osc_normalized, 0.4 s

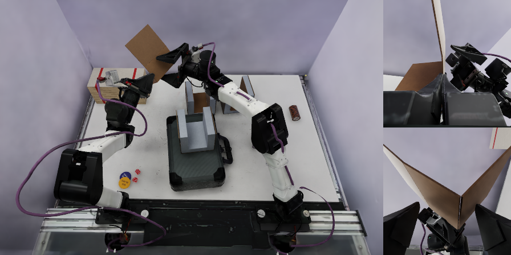R 469 148 328, 43 90 0, -1 0 -100, 91. L 417 188 337, 87 -32 36, -48 -64 60, 2. Camera -203 21 949, 54 2 -84, 0 -100 -2

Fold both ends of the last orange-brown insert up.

[0.000, 0.000, 0.000, 0.000, 0.000, 0.000, -1.00, 0.001, -0.003, -0.002, 0.000, 0.000, 0.000, 1.00]
